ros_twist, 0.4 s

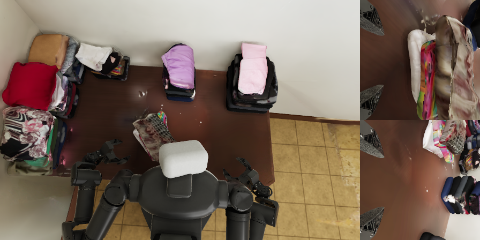R 173 -277 92, 65 55 -53, 65 -76 2, 92. L 220 320 57, 43 -56 -71, -80 -60 -1, 92. Camera 1 5 1294, 32 1 -95, 6 -100 1

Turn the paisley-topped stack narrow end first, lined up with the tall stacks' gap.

right_twist: {linear: {x: -0.009, y: 0.020, z: -0.018}, angular: {x: -0.01, y: -0.01, z: 0.04}}
right_gripper: {position: 0.092}
left_twist: {linear: {x: -0.007, y: -0.029, z: -0.040}, angular: {x: 0.01, y: 0.00, z: -0.06}}
left_gripper: {position: 0.092}
